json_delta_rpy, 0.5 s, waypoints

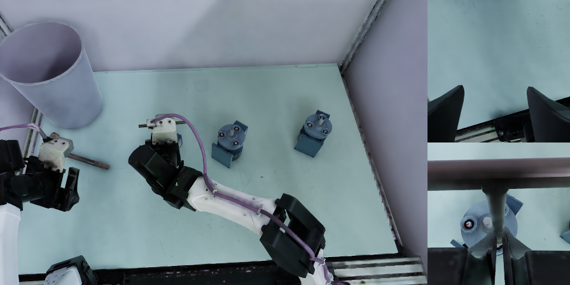R 358 112 167, 92 13 -36, 14 -99 0, 7. L 199 355 175, 47 -12 -87, -25 -97 0, 69. Camera -41 -21 926, 47 0 -88, 4 -100 2

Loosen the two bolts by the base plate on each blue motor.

{"right": {"position": {"x": -3.3, "y": 2.1, "z": 0.5}, "rotation": {"roll": -0.1, "pitch": 0.1, "yaw": 0.5}, "grip": 0.00}, "left": {"rotation": {"roll": -0.1, "pitch": 0.0, "yaw": 0.0}, "grip": 0.78}}
